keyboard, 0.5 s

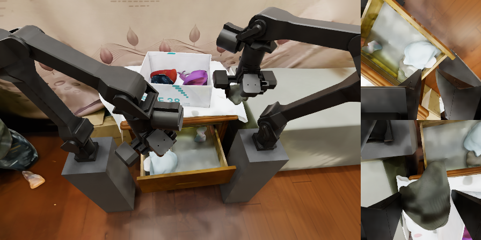R 198 423 466, 0 100 7, -100 0 2, 59. L -80 480 298, 9 99 12, -68 15 -72, 19. Camera 810, 0 77 64, 100 -1 0

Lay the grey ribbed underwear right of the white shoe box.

R> d11 f34 w112 i6 e9 j16 x38 L> d53 f97 s64 i11 e31 j6
